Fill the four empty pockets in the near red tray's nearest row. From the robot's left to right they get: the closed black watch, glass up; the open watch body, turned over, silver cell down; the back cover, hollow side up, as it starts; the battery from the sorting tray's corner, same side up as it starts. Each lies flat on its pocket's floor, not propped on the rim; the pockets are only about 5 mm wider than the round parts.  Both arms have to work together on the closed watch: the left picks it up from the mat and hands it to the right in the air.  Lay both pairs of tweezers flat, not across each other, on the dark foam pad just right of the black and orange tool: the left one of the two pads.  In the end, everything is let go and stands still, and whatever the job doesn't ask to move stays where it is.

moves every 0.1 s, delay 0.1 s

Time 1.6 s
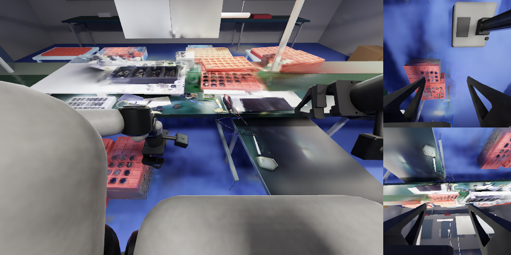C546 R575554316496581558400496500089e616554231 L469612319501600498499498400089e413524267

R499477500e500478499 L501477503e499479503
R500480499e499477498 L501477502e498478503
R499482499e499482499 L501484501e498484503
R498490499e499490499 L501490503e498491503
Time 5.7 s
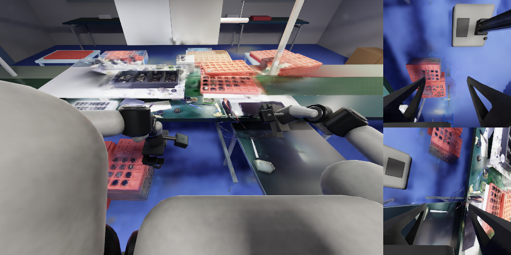C546 R565608350452581532492460591089e616570247 L469612319501600498500498400089e413525266

R476525503491512505500e495505513
R474525498491511504500e495504513
R471524494490510503500e494504513
R472522492490509501500e494503514
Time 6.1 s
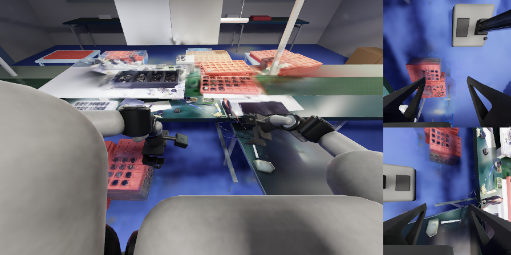C546 R555618349451583528507472596089e614572252 L469612319501600498500498400089e413525266

R472519489492507500500e494502514
R472517486493506499500e494501513
R473517482492506498500e493501513
R475515480492505497500e493501513
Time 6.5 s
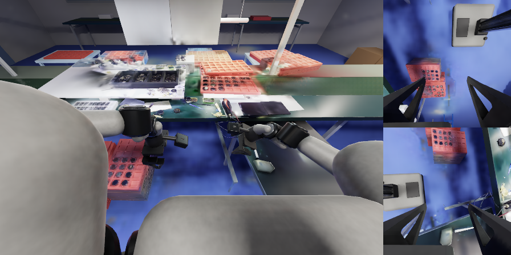C546 R542627341453586521515485598089e612573257 L469612319501600498500498400089e413525266

R477511479493504496500e493499513
R479510476494504495500e493499512
R481508475494503495500e494498511
R484507475495502494500e494498510
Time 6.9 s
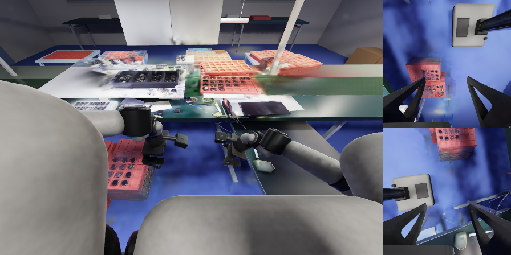C546 R533633330459590513519494598089e609573261 L469612319501600498500498400089e413525266

R488505475496501493500e494497510
R490504475496501493500e495497509
R493503476497501493500e495497508
R494501477498500494500e495497508
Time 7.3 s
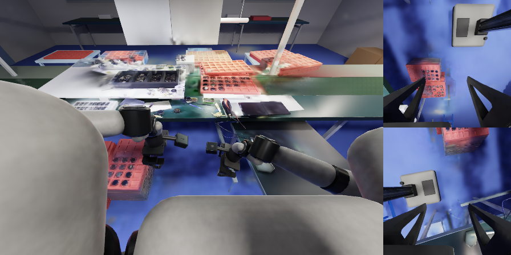C546 R528636319468594508519498598089e607573265 L469612319501600498500498400089e413525266

R496501478498500494500e496496507
R499501481498500494500e496496507
R500500483499500494500e496497506
R501499485499500494500e497497505
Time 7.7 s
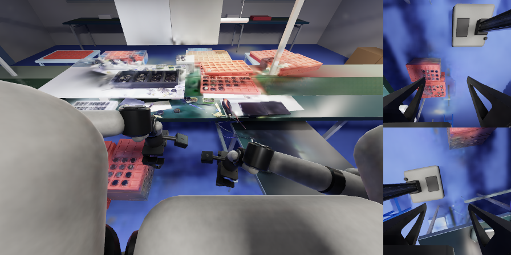C546 R526636310475597504518500598089e605572267 L469612319501600498500498400089e413525266

R501499487499500495500e497497504
R502498491500500497500e499497503
R503499494500500497500e500497501
R503500495e500498501
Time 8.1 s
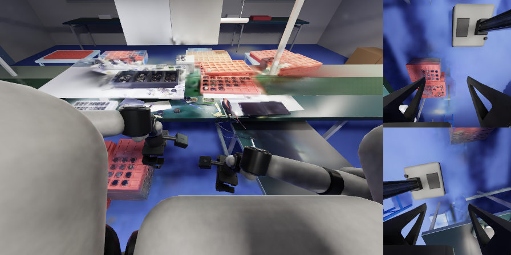C546 R526636307479598504517499598089e605572268 L469612319501600498500498400089e413525266

R503500497e500499500
R502500498
R502501498
R502501497
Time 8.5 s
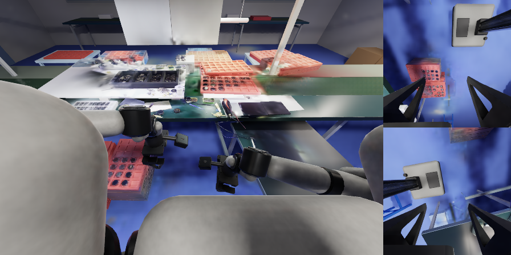C546 R526636307480598505518499598089e604572268 L469612319501600498500498400089e413525266

R502501497
R502501497
R502500498
R502500498
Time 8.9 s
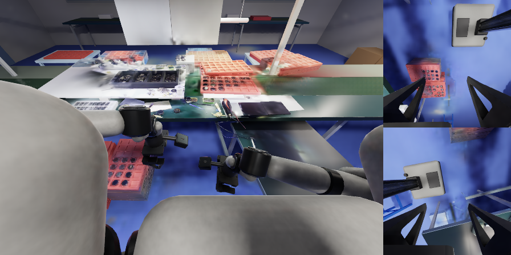C546 R526636306480598504518499598089e604572269 L469612319501600498500498400089e413525266

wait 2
B505500500
B510500500
B515501500
B518501500
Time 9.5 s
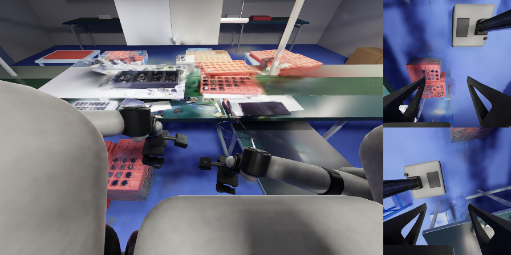C546 R527636307480598504518500598089e604572270 L469612320501600498500498400089e413525267

B520501501
B520501501
B520501500
B520501500
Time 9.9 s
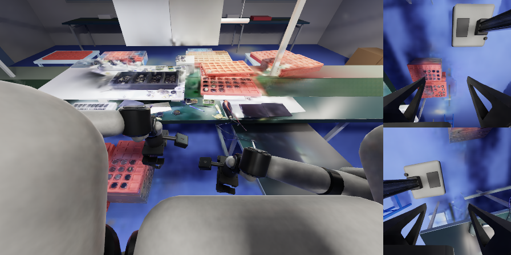C546 R526638310480598504517500599089e605574274 L468614322501600498501498400089e413527269

B519502500
B519502500
B519502500
B519502500
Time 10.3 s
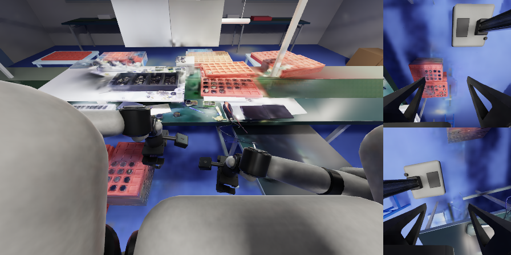C546 R528638308480598504517500598089e606574271 L470615320501600498500498400089e415528268

B520502500
B520502500
B520501500
B520501501
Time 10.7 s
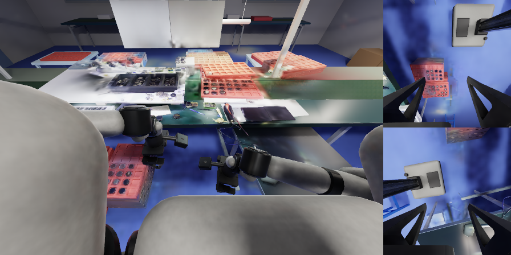C547 R528639309480598504518500598089e606575271 L470616321501600498500498400089e415529269

B519501501
B519502500
B519502500
B519502500
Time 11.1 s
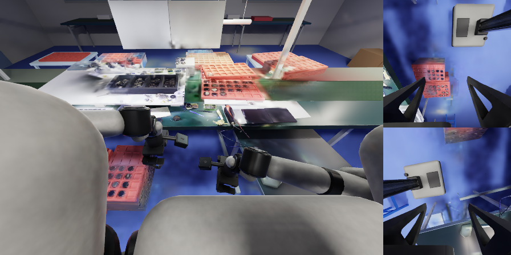C546 R528636310480598504516500599089e607571274 L470612321501600498502498400089e415525268

B520502500
B520502500
B520502500
B520502501
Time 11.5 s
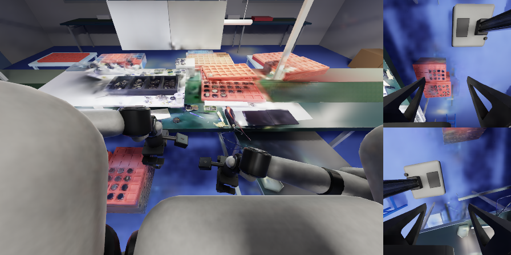C547 R529639307480598504517500599089e607574270 L471615319501600498500498400089e415528267

B519501501
B519501500
B519501500
B519502500
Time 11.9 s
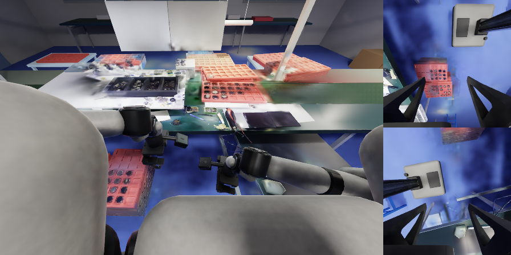C546 R528635307480598504518500598089e606571270 L470611320501600498500498400089e414524268

B520502500
B520502500
B520502500
B520502500
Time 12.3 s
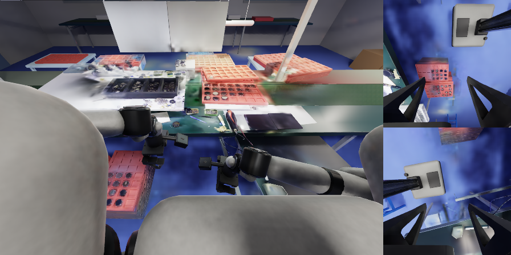C546 R528637309480598504518500598089e606572271 L470613321501600498500498400089e415526269

B519502500
B519502500
B519501500
B519501501
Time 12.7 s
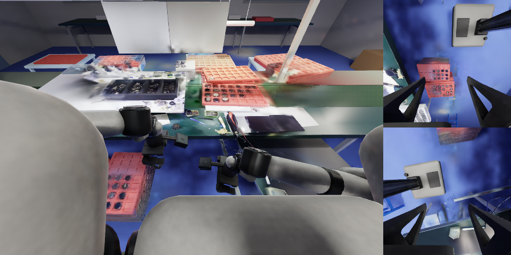C546 R529642307480598504516500599089e608578271 L471619319501600498501498400089e417531265

B520501501
B520502500
B520502500
B520502500
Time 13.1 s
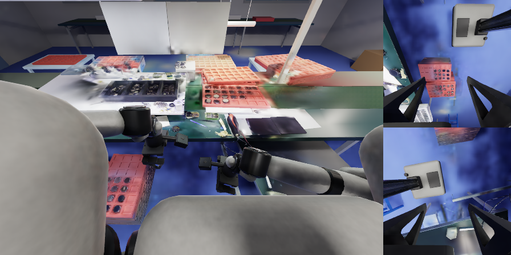C546 R530638310480598504518500598089e608573272 L472614323501600498499498400089e416527270

B519502500
B519502500
B519502501
B519502501
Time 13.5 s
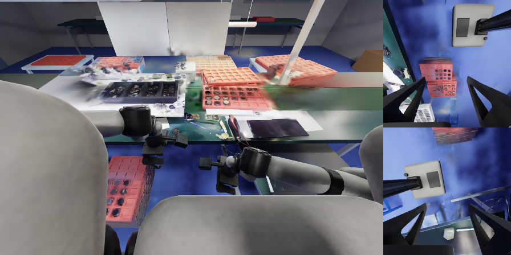C546 R528637310480598504517500598089e606572272 L470613322501600498500498400089e414526269

B520501500
B520501500
B520501500
B520502500
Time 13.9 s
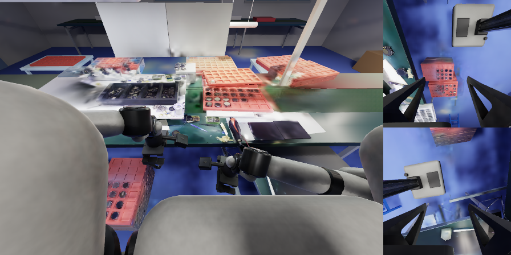C545 R528634308480598504517500598089e606570271 L470610320501600498500498400089e415523268

B519502500
B519502500
B519502501
B519502500
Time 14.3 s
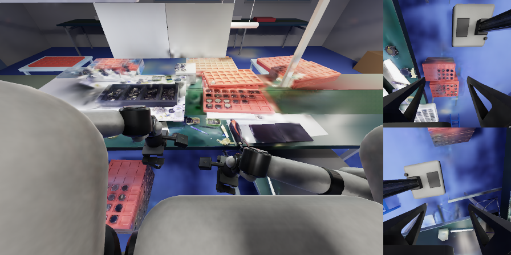C547 R527639307480598504518500598089e605575269 L469616320501600498499498400089e414528268

B520502500
B520502500
B520501501
B520501501
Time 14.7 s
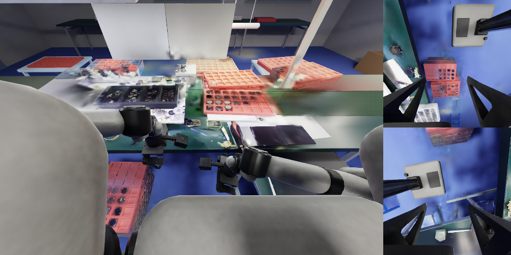C546 R527636309480598504517500599089e605572272 L469612321501600498500498400089e414525268

B519501500
B519502500
B519502500
B519502500
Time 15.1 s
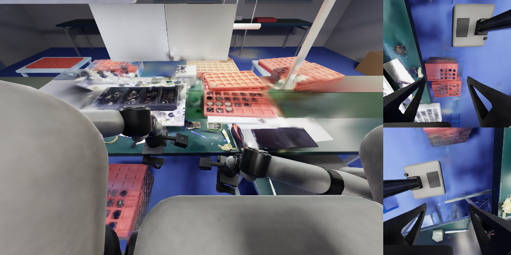C547 R528639308480598504517500599089e606574271 L470615320501600498501498400089e415528267

B520502501
B520502500
B520502500
B520502500
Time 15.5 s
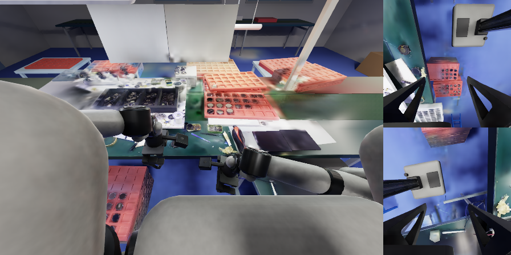C547 R527639308480598504517500598089e605575270 L469615320501600498500498400089e414528267

B519502500
B519501501
B519501501
B519501500
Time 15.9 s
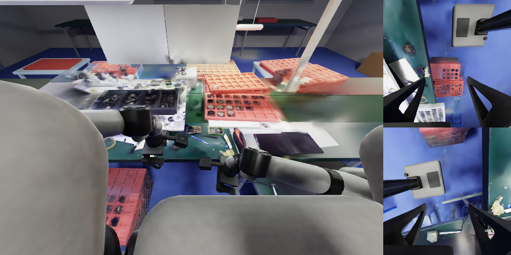C546 R528637307480598504518500598089e605573269 L470614320501600498499498400089e414526268

B520502500
B520502500
B520502500
B520502501
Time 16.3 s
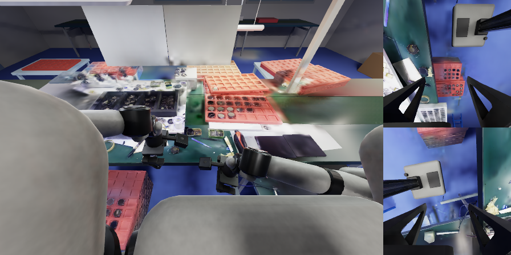C547 R530641308480598504517500599089e609577271 L472618320501600498500498400089e417530267

B519502501
B519502500
B519502500
B519501500
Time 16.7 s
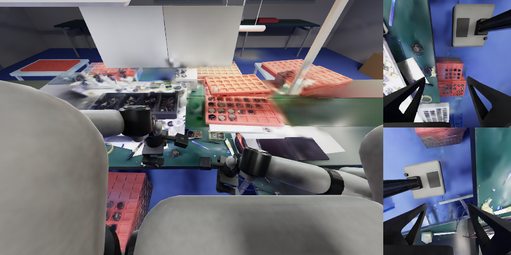C546 R526642309480598504517500598089e604577272 L468618322501600498500498400089e412531269

B520501500
B520501500
B520502501
B520502501
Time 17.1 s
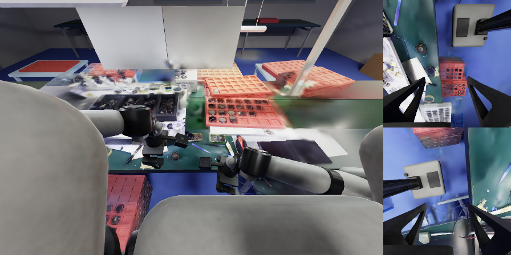C546 R527640309480598504517500599089e605575272 L469616321501600498501498400089e414529268

B519502500
B519502500
B519502500
B519502500
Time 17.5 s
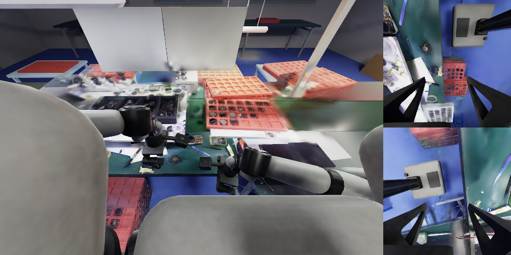C546 R529641307480598504517500599089e607577270 L471618319501600498501498400089e416531266

B520502500
B520502501
B520501501
B520501500
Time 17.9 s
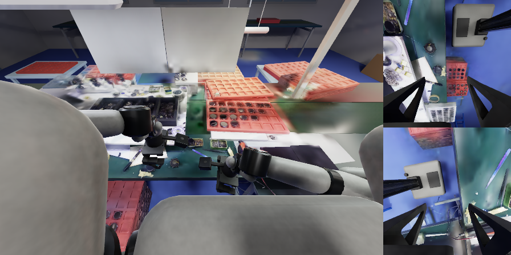C546 R529637310480598504517500599089e607572274 L470613322501600498501498400089e416526269

B519501500
B519502500
B519502500
B519502500
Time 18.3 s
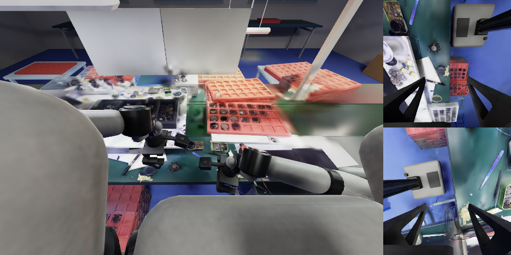C546 R531635308480598504519500598089e608570269 L473611321501600498499498400089e417524269

B520502500
B520502501
B520502501
B520502500
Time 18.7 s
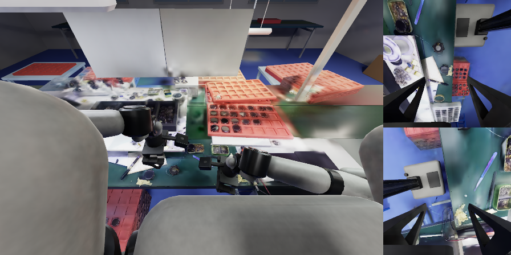C546 R527638308480598504517500599089e605573271 L469614320501600498500498400089e414527267

B520502500
B519501500
B519501501
B519501500
